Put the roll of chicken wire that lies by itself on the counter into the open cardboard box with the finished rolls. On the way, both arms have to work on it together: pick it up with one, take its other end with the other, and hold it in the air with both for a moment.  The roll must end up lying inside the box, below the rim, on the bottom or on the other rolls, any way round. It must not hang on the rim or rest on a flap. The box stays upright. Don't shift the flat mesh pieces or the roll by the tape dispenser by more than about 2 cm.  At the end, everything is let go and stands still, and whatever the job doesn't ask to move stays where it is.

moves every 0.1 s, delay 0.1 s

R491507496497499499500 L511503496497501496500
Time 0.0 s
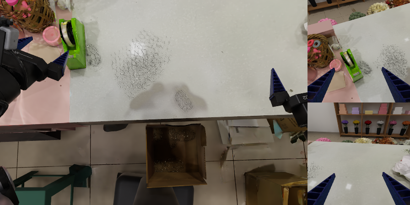C581 R589644295483525595598499517104e598658173 L432646309530556577593500463104e395650215

R482514492493497498500 L522507493495502491500
R474519489491496496500 L531509491493503488500
R472520488490496496500 L534510489492504487500
R478514491493496497500 L524507492495503491500
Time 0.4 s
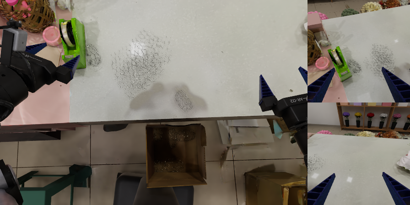C581 R582651292481535592598498521104e599657173 L442649306540558571591485461104e397652216

R479514491493496497500 L523508492495502491500e503503499
R475519489491496496500 L530509490493503488500e504505499
R478514491493496497500 L524508492494503491500
R479514491493496497500 L524508493494503491500
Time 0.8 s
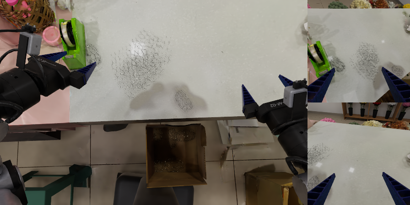C581 R572658288479546586596496526104e601656176 L452652302551557564586468460104e399655216

R476518489491496497500 L530508491493503488500
R479514491493497497500 L524507492494502490500
R479514491493497497500 L524507492494502490500
R474518489491496497500 L530509491493503488500
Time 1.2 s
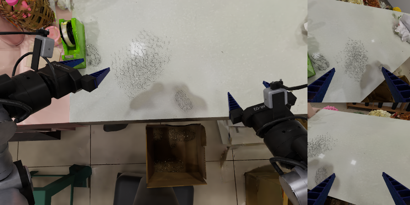C581 R564664284477556579595496530104e602656181 L462655299561554558579453461104e403658216

R479514491493496497500 L524509492494503491500
R479514491493496497500 L524508492494503491500
R476518489491496496500 L529509490493503488500
R479514491493496497500 L524508492494502490500
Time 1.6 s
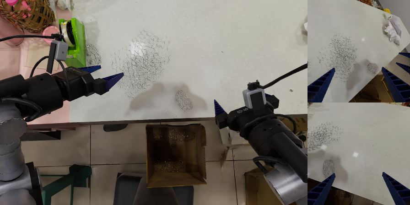C581 R556671280476567571594497535104e602656188 L473658295571550550569439462104e408662215

R478514492493496497500 L524508492493502490500
R475518489491496497500 L530509490492503488500
R479514491493497498500e502493521 L524509491494503491500
R481514492493497498500e504490521 L522508492494502491500
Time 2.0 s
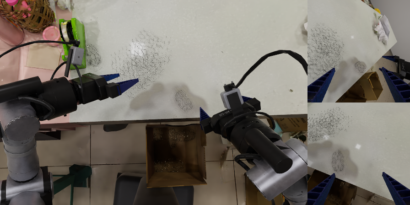C581 R546677276475575562592497540104e600656198 L484661291580543543558426466104e415667212

R481517491492496497500 L524507492494502490500
R480516491493497497500 L524508492494503490500
R488509495496498498500e502491516 L513505496497502495500
R490507496497498499500e507486515 L511504496497501496500
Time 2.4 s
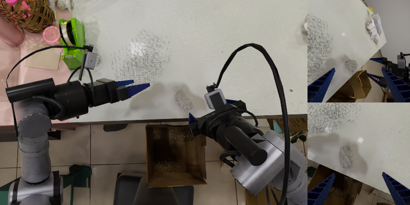C581 R539683273475581553590499544104e599654205 L492663288586536537547417471104e420670210

R492508496496498498500 L512504496497501495500
R490508495496498498500 L513505495496501495500e500501496
R492506497497499499500 L510504497497501496500e496499497
R494505497498499499500e506487512 L507504497498501498500
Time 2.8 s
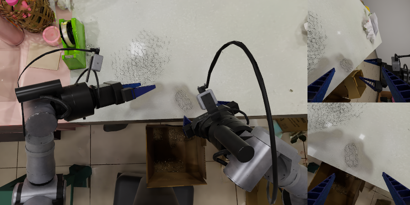C581 R535686272476584549589499546104e600651210 L497664287588531535541413474104e422671209

R495505498498500499500e509483512 L506503498499501498500
R497504498498499499500 L506502498499501498500
R496504498 L505502498498501498500
R497504498498499499500 L505502498498500498500e495499498
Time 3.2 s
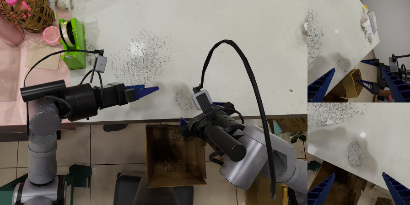C581 R533687271476585546589500546104e601647214 L499665286590530533539411475104e422671208

R496504498e503489511 L506502498499500498500e494498498
R497502499e506485510 L503503498
L501501499
hold
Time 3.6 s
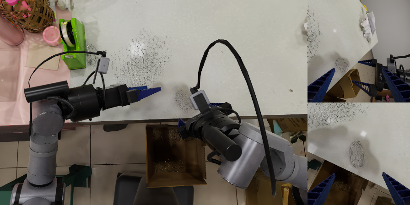C581 R532688270476586545588500547104e602645216 L501666285590528533537410476104e421671207

hold
hold
R497510505499499500468
R494519509499499500468
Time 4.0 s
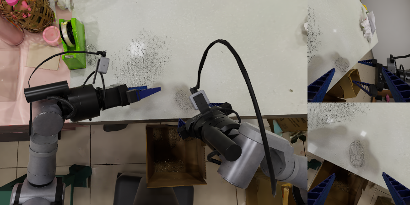C581 R532689270476586545588500547098e602645216 L500666285590528533537410476104e421671207

R495515507500499500480
R496513504
R496513506
R495513505e497501504
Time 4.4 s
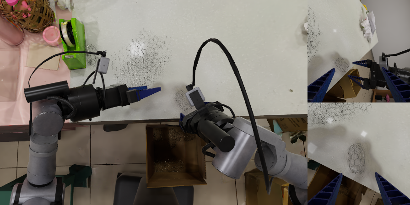C581 R530695274476586544587500549072e601646216 L500666285590528532537410476104e421671207

R496510504499499500500e497500504
R499506503
R498505503
R497506503
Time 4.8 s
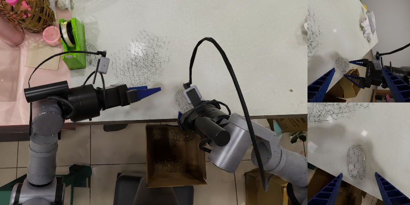C581 R529698275475587543587500549072e600647217 L500666285590528532537410476104e421671207

R497506503
R498506502
R497506502
R498504502500499500500
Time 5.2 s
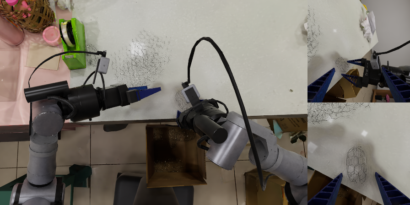C581 R528701276475587543587500549072e599648217 L500666285590528532537410476104e421671207

R499502501500499500460
R500500500500500500460
R500500500500500500460
R500500500500500500477
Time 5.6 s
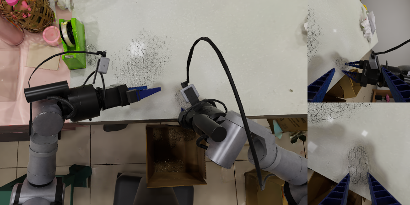C581 R528701277475587543587500550034e598648217 L500666285590528532537410476104e421671207

R499500500500500500486
R499500500500500500486
R500500500500500500486
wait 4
R500487500
R500474500
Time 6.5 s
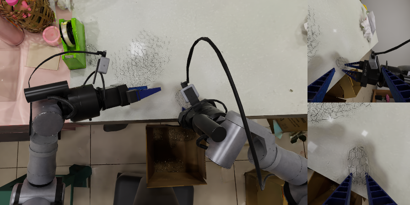C581 R528701276475587543587500550030e599648217 L500666285590528532537410476104e421671207

R495465506505494504490
R491466509509488508490
R492474510511487509490
R492481509511487510490
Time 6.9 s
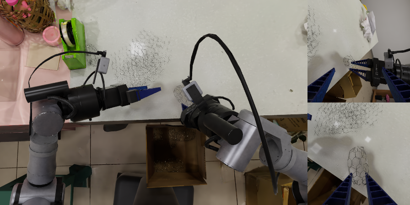C581 R526689279464581546581502559030e603643217 L500666285590528532537410476104e421671207

R492484508510487510490
R493485509509487509490
R493485510509487509490
R493485510510488510490
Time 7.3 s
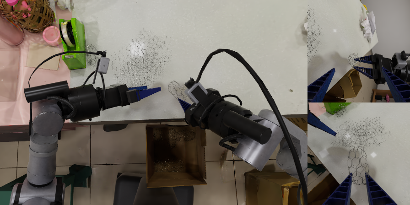C581 R521681282444567548566502575030e609641209 L500666285590528532537410476104e421671207

R496489508508491508490
R498493506505494505490
R499496504502497502490
R501499502
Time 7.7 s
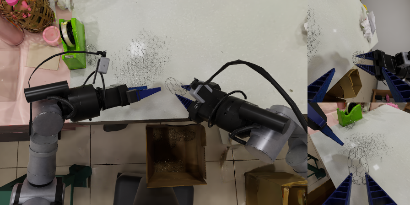C581 R519677285432556546556499583030e611639206 L500666285590528532537410476104e421671207

Re499503498
Re499504498
hold
hold
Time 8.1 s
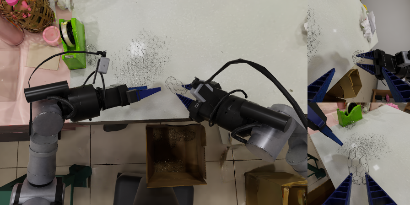C581 R519677285432556546556499583030e611639206 L500666285590528532537410476104e421671207

hold
L512504505499500499469
L522507508499500499469
L519504505500501500480
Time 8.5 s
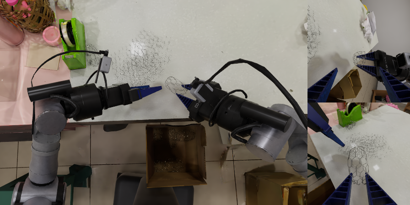C581 R519677285432556546556499583030e611639206 L503667286590528533537410476085e422671208

L515503505
L515503507500500500500e499498508
L515503505e498497508
L511504504
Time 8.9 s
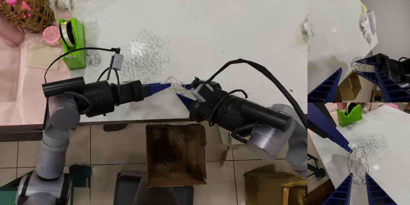C581 R519677285432556546556499583030e611640206 L510669288590528532536410477073e424671211

L508502503
L507501502
L507501502
L507501502e495497504
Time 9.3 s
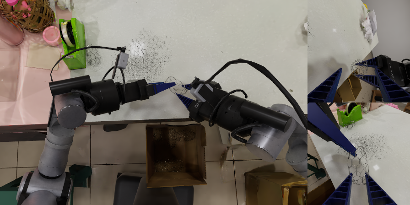C581 R519677285432556546556499583030e611640206 L513670289590529532537410477073e425671213

L506500503500500499500e493497505
L505501502
L505501502
L504500502
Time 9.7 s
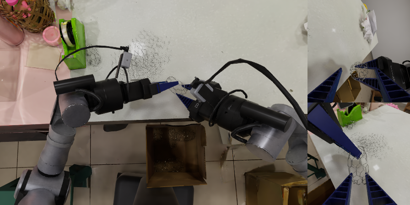C581 R519677285432556546556499583030e611640206 L515671290591528532536410477073e424670214

L503500501500500500460
L502499500500500500460
L501499500500500500460
L501499500500500500475
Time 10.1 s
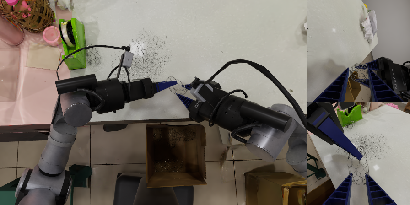C581 R519677285432556546556499583030e611640206 L516671291590528532536410477038e424670215

L501499500500500500484
L501499500500500500484
L501499500500500500484
hold
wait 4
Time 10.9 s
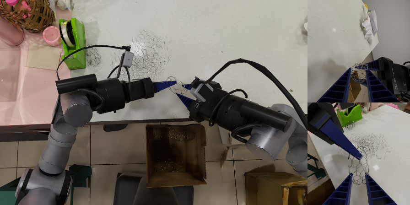C581 R519677285432556546556499583030e611640206 L516671291590529532537410478033e425670215

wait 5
L500499500500500500540
L500499500500500500540
L499501500500500500531
L498503501500500500512
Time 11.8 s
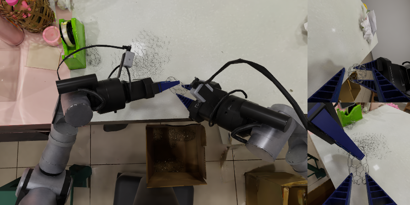C581 R519677285431556546556499583029e611640206 L516670290591528532536409477065e425670215

L498503501
L498502501
hold
hold
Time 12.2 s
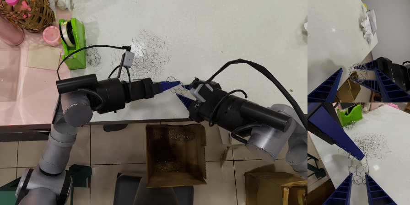C581 R519677285431556546556499583029e611639206 L516670290591528532536409477072e424670215

R502501494500498499490 L487493496
R504503488499495498490 L476485491
R504503491499497498490 L481487493
R508505483499494496490 L482487493
R511507471498489493490 L476483490
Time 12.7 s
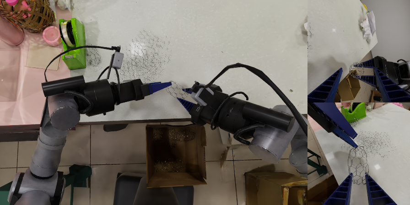C581 R520678281430558542551499586029e612637205 L509666288591528532536409478072e419669213

R512507471497490493490 L475483491
R511507471498490493490 L475483490
R512509467498489492490 L473482489
R511508470497490493490 L475483491
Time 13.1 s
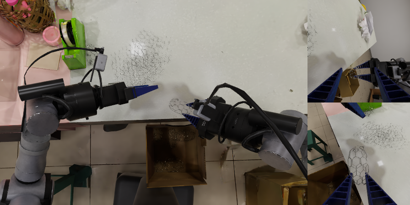C581 R524681269431566529537498593029e616631202 L499659284591528532536409478072e413667210

R509511471497490493490 L482487493
R510515470498489492490 L485490494
R509516470498490492490 L487492495
R508519472498491491490 L493496497
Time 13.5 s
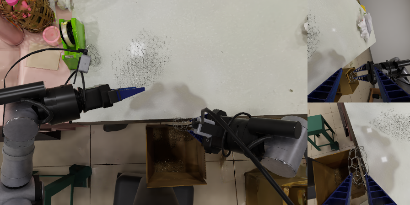C581 R527685257435574516522498598029e618627200 L491654282591528532536409477072e408664208

R507523472498491491490 L499498498
R506525471498491491490e497510499
R503515482499495494490e497509499
R501517484499496494490
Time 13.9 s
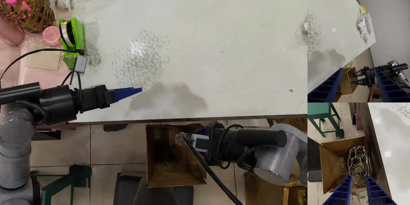C581 R530694246443582507510499599029e618629200 L490654281591528532536409477072e407664208

R502525482500495492490
R501530477499493491490
R501520484499495494490
R501521488499497493490
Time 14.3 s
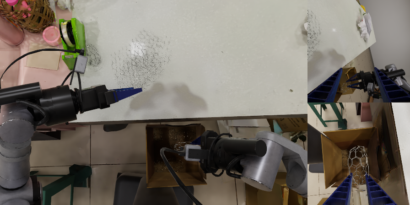C581 R531703239452588503503499600029e615634201 L490654281591528532536409477072e407664208

R502529488500497490490
R500534484499496490490
R501523489499497493490
R502524492499498492490
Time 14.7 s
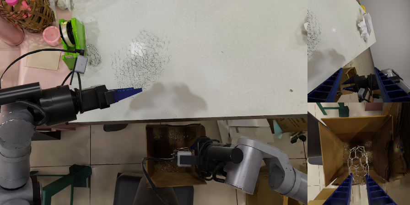C581 R531714234463593500498499600029e610642203 L490654281591528532536409477072e407664208

R502531495500499489490
R501537492500498488490
R501525495500499493490
R502525497499500493490
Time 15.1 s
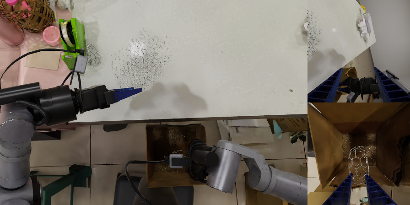C581 R531726232476597500496499600029e603650206 L490654281591528532536409477072e407664208

R502532500500500490490
R501537498500500489490e472524501
R502525499500500492490e482516499
R502526498500500494490
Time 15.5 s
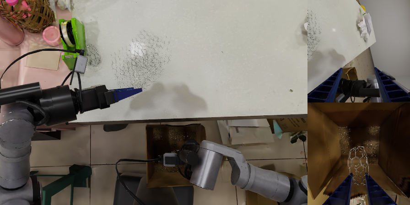C581 R532738232488599500496500600029e595657207 L490654281591528532536409477072e407664208

R502532500501500494490
R502538498500500493490
R503526498499500495490
R503525498499500497490
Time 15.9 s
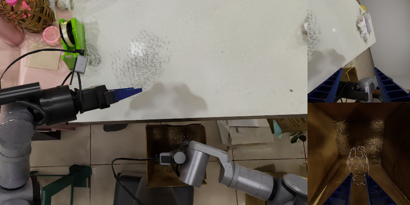C581 R532750232496600500496500600029e588662207 L490654281591528532536409477072e407664208

R502532500500500498490
R502538498500500497490
R503525499
R503525499
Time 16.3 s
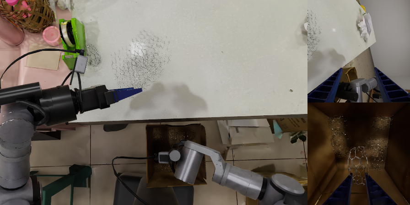C581 R532761232498600500496500600029e583665206 L490654281591528532536409477072e407664208

R502532500
R503536498
R504525498
R504521499
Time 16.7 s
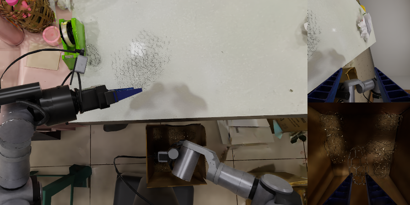C581 R532773232498600500496500600029e578667206 L490654281591528532536409477072e407664208

R502520499
R502519499
R503515499
R503512499
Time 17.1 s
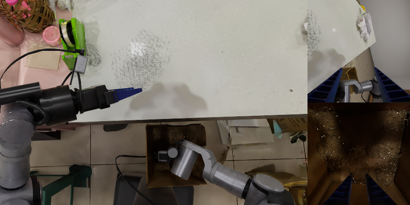C581 R532780232498600500496500600029e573669205 L490654281591528532536409477072e407664208

R502510499
R501508499
R502507500
R502506500
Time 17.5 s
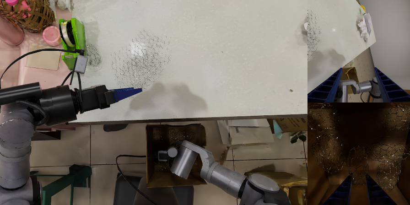C581 R532784232499600500496500600029e571670205 L490654281591528532536409477072e407664208

R502506500
R501506500
R501505499
R501502499
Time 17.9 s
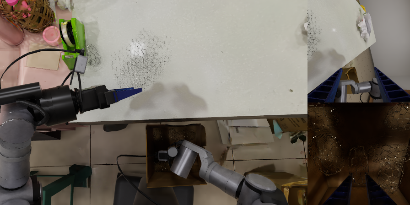C581 R532786232499600500496500600029e569670205 L490654281591528532536409477072e407664208

hold
hold
hold
R501500500500500500522
R501500500500500500522
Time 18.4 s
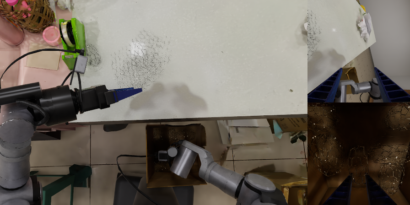C581 R532787232499600500496500600032e569670205 L490654281591528532536409477072e407664208

R501500500500500500516
hold
hold
hold
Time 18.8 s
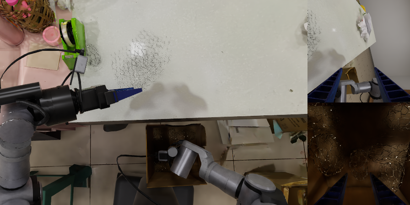C581 R532787232499600500496500600050e570670205 L490654281591528532536409477072e407664208

hold
R500487500
R500473500
R498456501
R496446501
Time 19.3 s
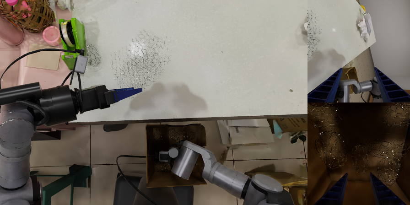C581 R533779231500600500496500600050e575669205 L490654281591528532536409477072e407664208

R495442502
R495443503
R496443503501499504500
R496442503500499506500
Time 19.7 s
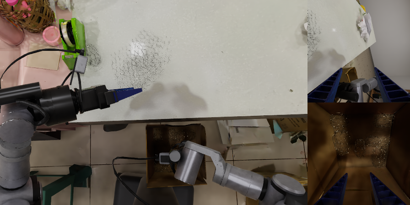C581 R533757231499600499496501600050e585664206 L490654281591528532536409477072e407664208

R498442503500500509500
R497442503501500512500e530481493
R499442502500500515500e534477488
R497442501500500517500
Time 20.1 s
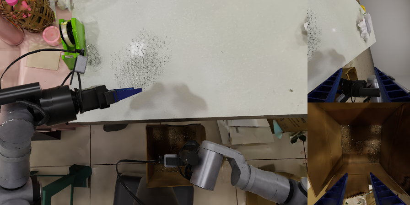C581 R532733231485599498496501600050e597656205 L490654281591528532536409477072e407664208

R499452504501501514500
R499461503500500512500
R500479503500500506500
R501494503
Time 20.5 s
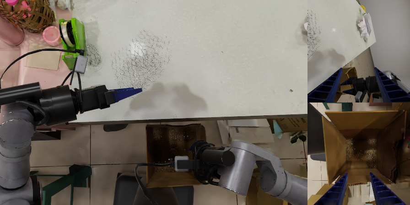C581 R532716231466594498495501600050e608646201 L490654281591528532536409477072e407664208

hold
hold
hold
hold
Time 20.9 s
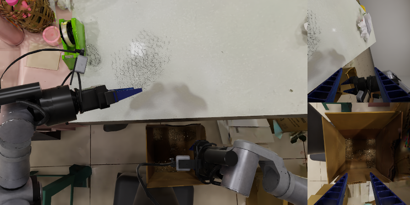C581 R532715232466594499496500600050e609645201 L490654281591528532536409477072e407664208

hold
hold
hold
hold
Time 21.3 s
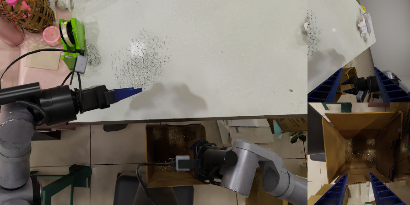C581 R532715232466594499496500600050e609645201 L490654281591528532536409477072e407664208

hold
hold
hold
hold
